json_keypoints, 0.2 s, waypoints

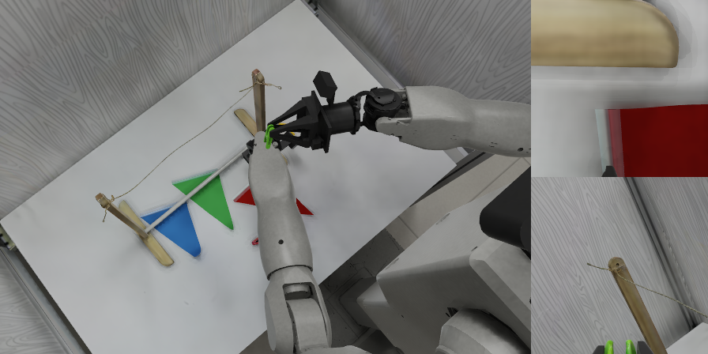R 452 60 506, 44 89 12, 83 -36 -42, 15. L 500 49 44, 0 1 -100, -100 -1 0, 0. Camera 231 261 1376, 18 -15 -97, -63 -78 0
{"right": {"points": [399.6, -47.2, 491.7, 437.9, 65.8, 513.3, 466.7, 53.5, 498.6]}, "left": {"points": [499.4, 48.4, 164.4, 489.9, 49.2, 44.4, 509.9, 49.4, 44.5]}}

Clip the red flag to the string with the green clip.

{"right": {"points": [418.2, -28.7, 520.0, 431.0, 91.6, 524.8, 460.8, 84.6, 518.9]}, "left": {"points": [497.5, 48.2, 162.8, 487.5, 49.2, 42.8, 507.5, 49.4, 42.8]}}
